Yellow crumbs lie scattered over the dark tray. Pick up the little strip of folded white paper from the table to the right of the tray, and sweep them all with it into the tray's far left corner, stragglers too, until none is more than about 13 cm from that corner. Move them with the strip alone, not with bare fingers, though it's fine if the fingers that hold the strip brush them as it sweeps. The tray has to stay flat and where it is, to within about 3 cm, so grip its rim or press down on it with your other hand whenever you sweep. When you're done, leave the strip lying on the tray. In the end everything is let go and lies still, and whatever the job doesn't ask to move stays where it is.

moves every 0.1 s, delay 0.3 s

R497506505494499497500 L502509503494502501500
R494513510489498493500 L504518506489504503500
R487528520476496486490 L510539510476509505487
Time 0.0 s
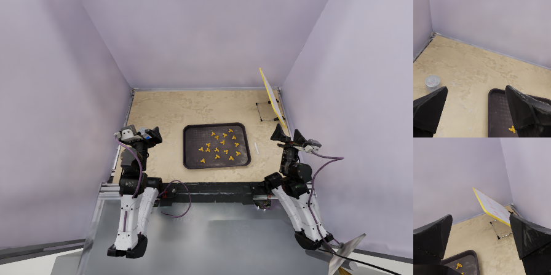C562 R593652345522466591595531489090 L434660345489504599595471512090

R481537527467493481490 L513553513466513508487
R478551527456489479484 L519566507456519506480
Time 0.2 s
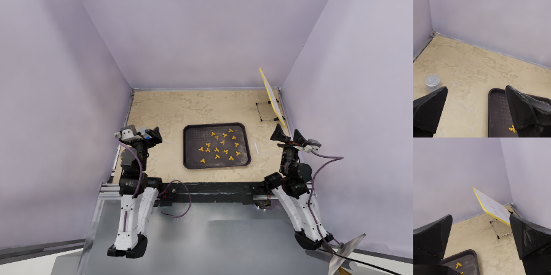C562 R593653346522468592595529488090 L435661345490506599595471512090

R479565525449487478490 L522574500450523504489
R484574514444486481485 L526576486447526497483
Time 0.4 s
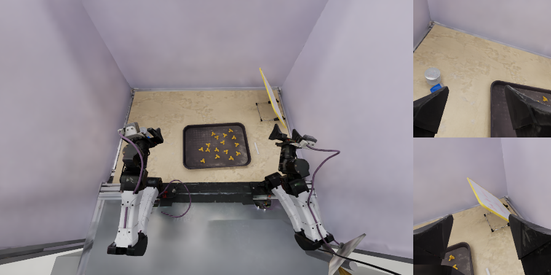C562 R592657349520478595596521484084 L436667347492518598596474512082

R486578504442485484491 L530574475445528491489
R488578490441485490486 L535565465446527483483
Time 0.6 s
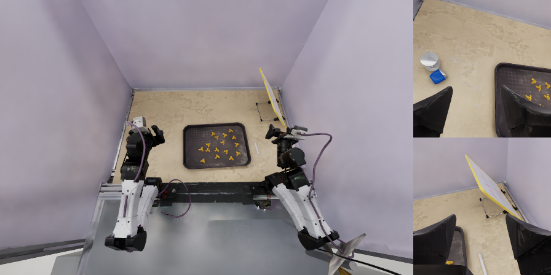C562 R589665355515498599599507485075 L438678350499541591597479510071

R490575481441486495491 L540556459447525477490
R491570472441488501486 L545548458452519473484
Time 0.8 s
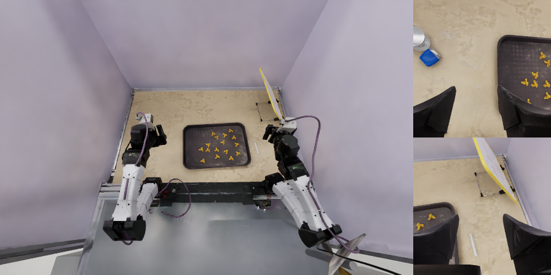C562 R587678359512527596599493489066 L441692350509566574598480506061

R491564467441491505492 L549543459457515471490
R489561469446493509487 L544531469472509477488
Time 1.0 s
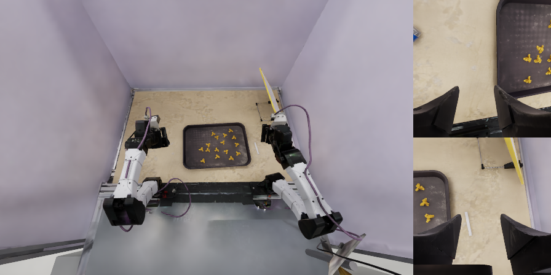C562 R586691359510555583599484498058 L445704346522584549596473502052

R488560472450495511491 L539526476483506483495
R489547484467497510490 L527513484493503489500
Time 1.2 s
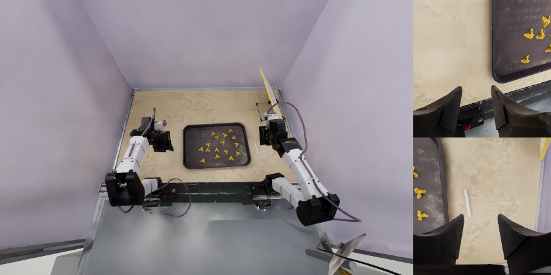C562 R585704355509579561598484507050 L451714340536591522593462503043

R490535496481498508495 L516503494498500492500
R492514503495498506500 L509499499499499494500
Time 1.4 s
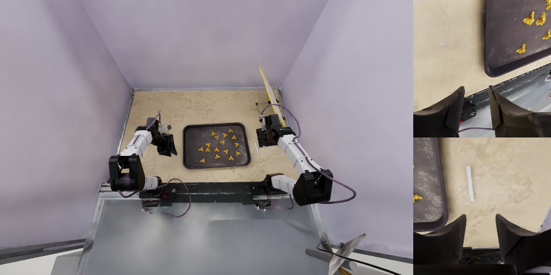C562 R585716351506594533599489513043 L457720336546589506588454506036

R494502508502498504500 L506498498499499496500
R496497507503498503500 L505499496498500497500
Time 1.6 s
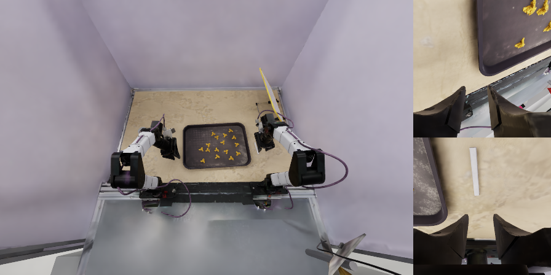C562 R584726347503599511599496515038 L460723334550587502587450506035

R498497505503498502500 L504499495498500497500
R498496504502498502500 L503499495498500497500
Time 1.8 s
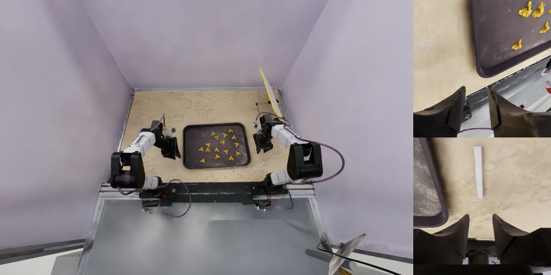C562 R583728346501600507599498515036 L461723334551586503586449506035

R498496504502499502500 L503500495498500498500
R498496503 L502500497
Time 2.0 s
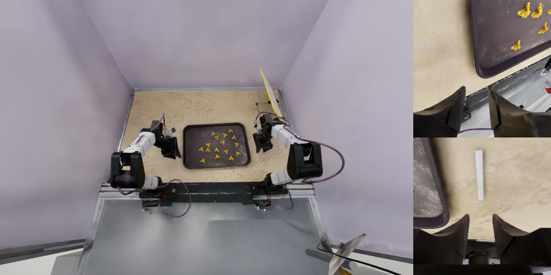C562 R583728347500600508599499515036 L461722334551586503586448506035

R499497503 L501500498
R499497503
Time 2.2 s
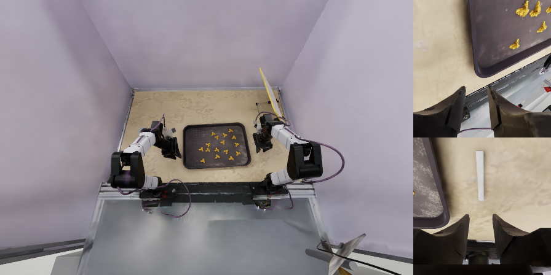C562 R583728347500600508599499516036 L462722334553585503585447506035

R500497503
R500497503
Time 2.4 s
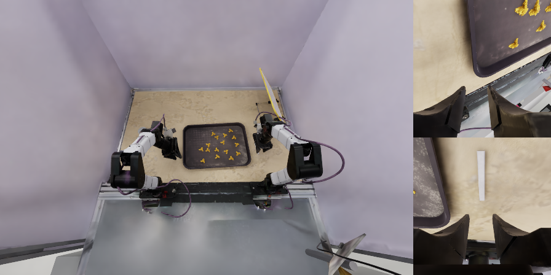C562 R582728347499600508599500516036 L462722334553585502584447507035

R500497503
R500497502
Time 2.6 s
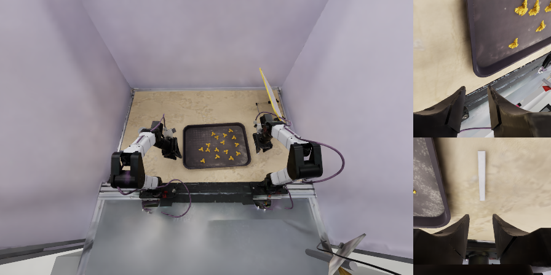C562 R582728347498600508599500516036 L462722334553584502584447507035

hold
hold
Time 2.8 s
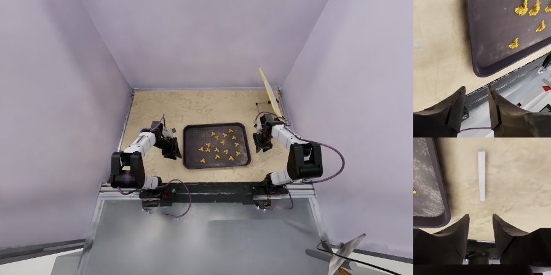C562 R582728347498600509599500516036 L462722334553584502584447507035

hold
hold
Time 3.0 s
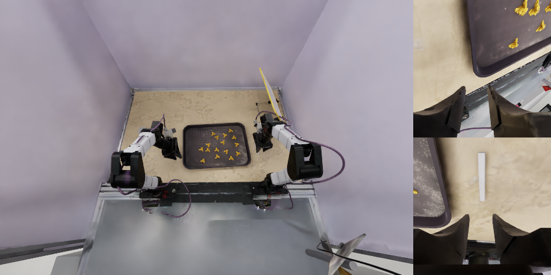C562 R582728348498600510599500516036 L462722334553584502584447507035

R500505504 L503507502
R499511509 L506514503
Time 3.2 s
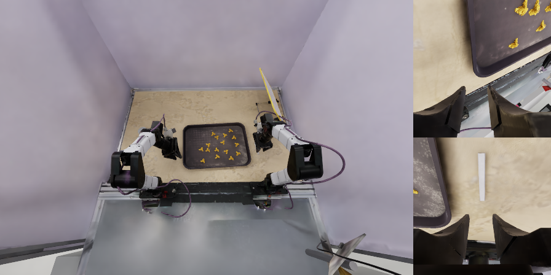C562 R582728348498599510599500516036 L462722334553584502584447507035

R498517515 L510522503500500500495
R498522517499499499500 L511524505501500500495
R498520514 L509519508503499500500
R498518513 L508514510504499500500
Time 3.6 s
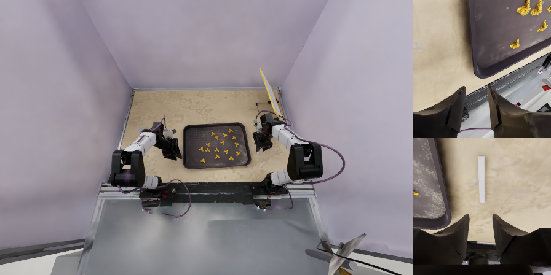C562 R582728349498599511599500516036 L463725333553584500584447508034

R499515512 L508512510505499500500
R499514510 L507510508504499501500
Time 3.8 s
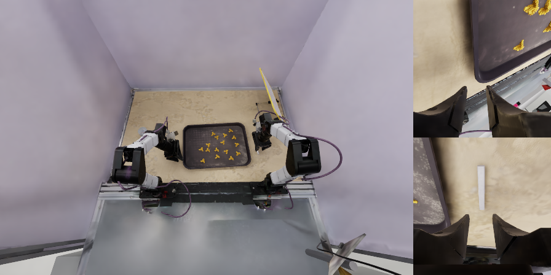C562 R582730351498599510599500516036 L464728332553584498584447509030

R500513505 L506510507503499501500
R500511502 L505509507503499501500
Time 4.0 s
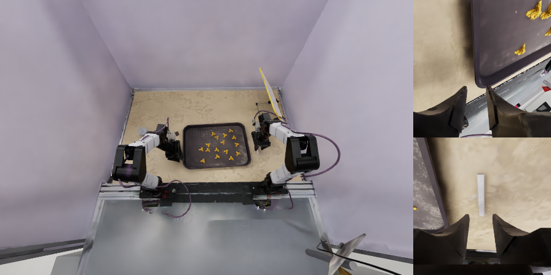C562 R582733353498599510599500516036 L466730333554584499584447509030

R500510501 L504509507503500501500
R500511499 L503508505
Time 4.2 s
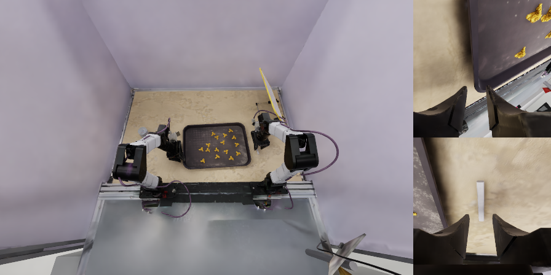C562 R581735355498599511599500516036 L467732333554584500584446509030

R501513497 L502506505503500501500
R501515496 L501504504503500501500
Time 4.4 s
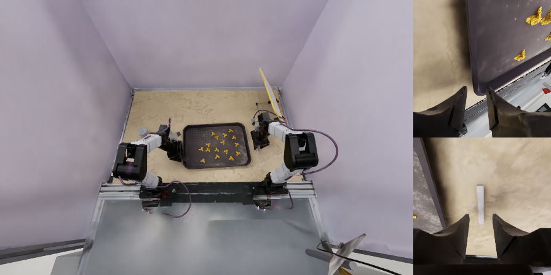C562 R581735356498599512599500516036 L468733334554584500584446509030

R501514495497500499500 L500503504
R501513493496500499500 L500502503
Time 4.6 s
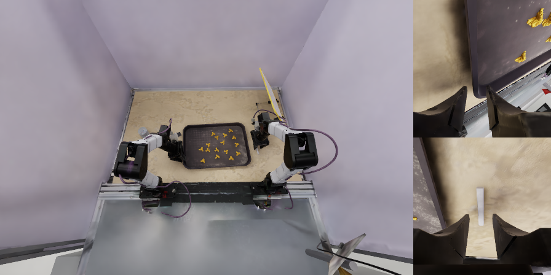C562 R581735356498599512599500516036 L468734334554584500584446509030

R501511491496500499500 L500502503
R501511490496499499500 L500502503
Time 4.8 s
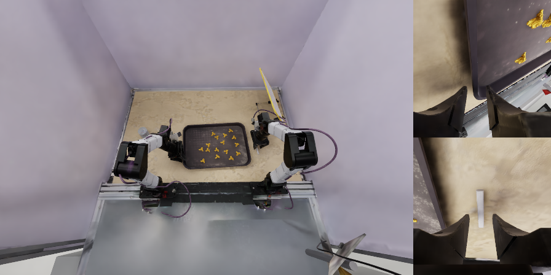C562 R581736357498599513599500516036 L468734334554584501584446509030

R500510490496499499500 L499502503
R500510490496499499500 L499502502
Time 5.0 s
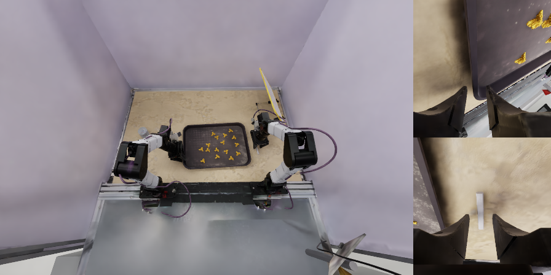C562 R581736358498599513599500516036 L469734334554584501584446508030

R501510490496500499500 L499501501
R501507492497500499500
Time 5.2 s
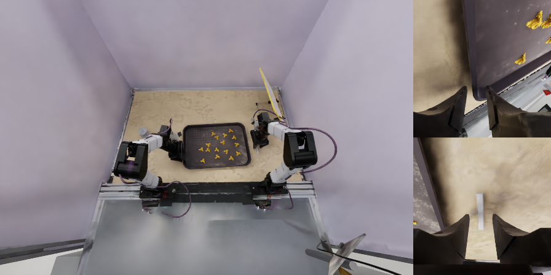C562 R581736358498599514599500516036 L469734334554584501584446508030

R501504496
R500504496
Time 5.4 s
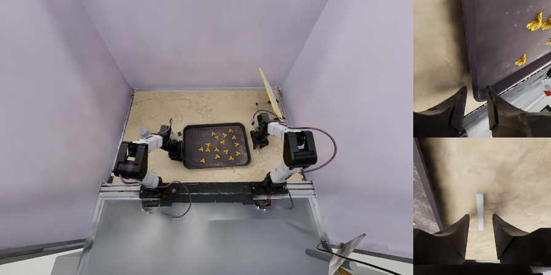C562 R581738357498599512599500516036 L469735335554584502584446507030

R500504496
R501504496498500500464 L500500500500500500470
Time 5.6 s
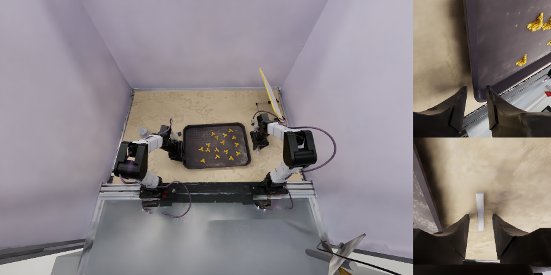C562 R581738356498599512599500516036 L468735335553585502584447507030

R501504496498500500464 L500500500500500500470
R499503496498500500477 L500500500500500500482
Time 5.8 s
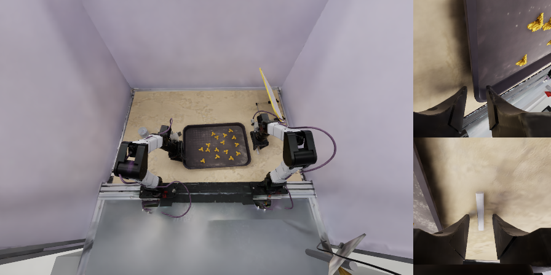C562 R581738356498599512599500516036 L468735335553585502584447507030

R498503496498500501493 L500500500500500500493
R498503496498500501493 L500500500500500500493
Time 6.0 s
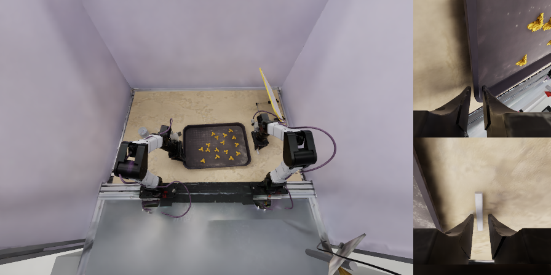C562 R582738356499599512599499516015 L468735335553585502584447507013

R498503496498500501493 L500500500500500500493
R499496487496504501493
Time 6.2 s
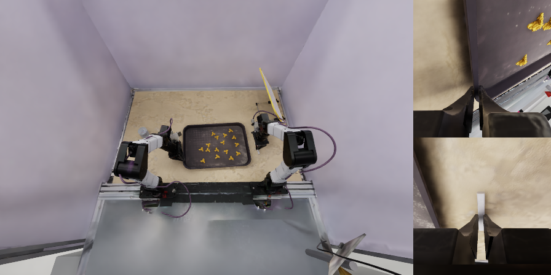C562 R582738356499599512599499516008 L468735335553585502584447507008

R499488478495507501493
R499471469497515502493
R499454463499523503493
R481447472506530503493
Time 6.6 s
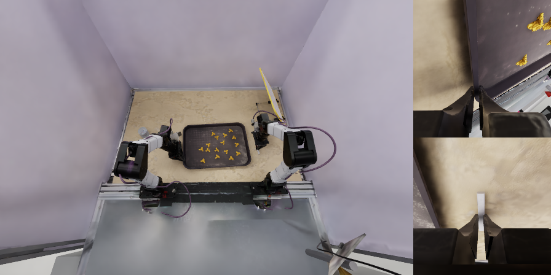C562 R582738356499599512599499516008 L468735335553585502584447507008

R464451480510533504493
R446471486509530504493
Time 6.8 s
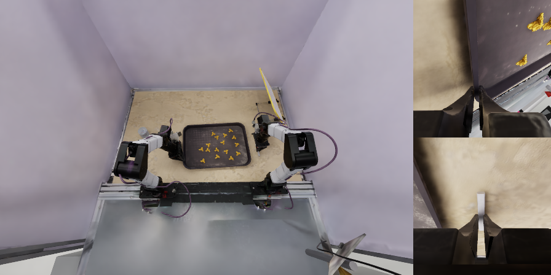C562 R582736351499600509599500511008 L468735335553585502584447507008

R437487490507525504493
R451507493504520502493
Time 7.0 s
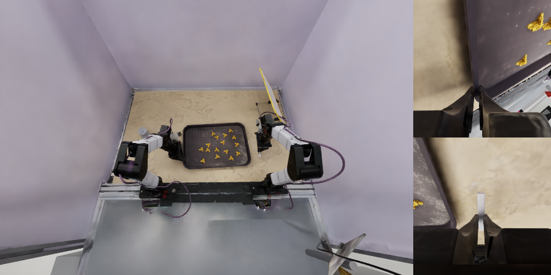C562 R580727348499599515600501499008 L468735335553585502584447507008

R468520496503516499493
R488523499499513495493
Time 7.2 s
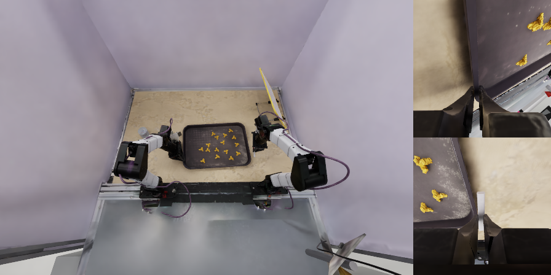C562 R570723346497598519599505491008 L468735335553585502584447507008

R497519502497509492493
R499510506498506493493
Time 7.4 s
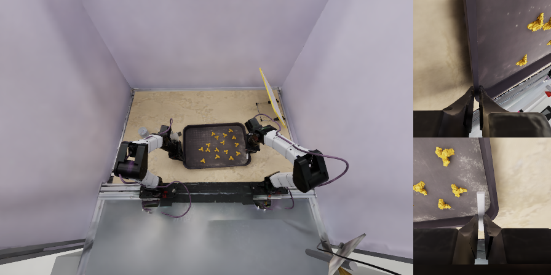C562 R561725343497598519599506486008 L468735335553585502584447507008

R499505508499505493493
R497499511502504495493
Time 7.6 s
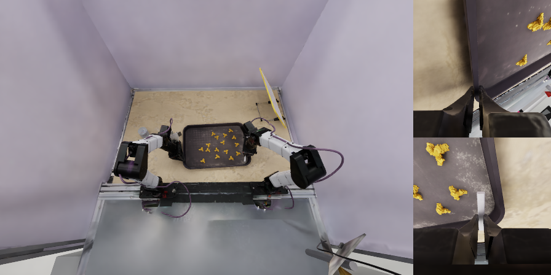C562 R560729341500599517598503482008 L468735335553585502584447507008

R495496513503503497493
R496493512504502498493
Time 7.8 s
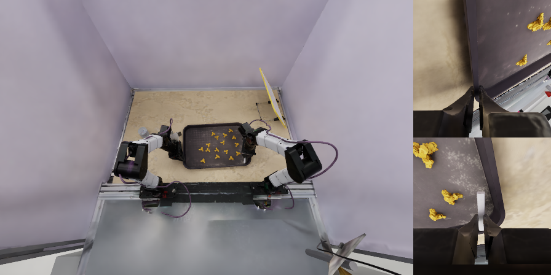C562 R561733340506599511598496480008 L468735335553585502584447507008

R496492512505502499493
R496491512505502499493
